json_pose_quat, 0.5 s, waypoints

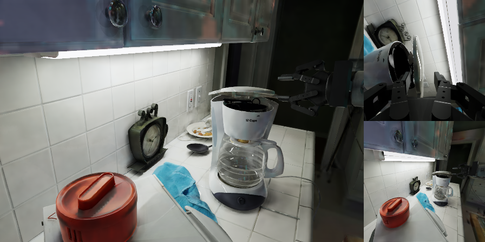R 421 -117 372, 93 -32 -17, 7 -29 95, 40. Camera 366 556 498, 44 -83 -35, -88 -48 3
{"arm": {"position": [0.421, -0.117, 0.372], "rotation": [0.472, 0.673, 0.362, 0.439], "gripper": 0.040}}

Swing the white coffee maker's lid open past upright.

{"arm": {"position": [0.461, -0.137, 0.363], "rotation": [0.479, 0.658, 0.386, 0.435]}}
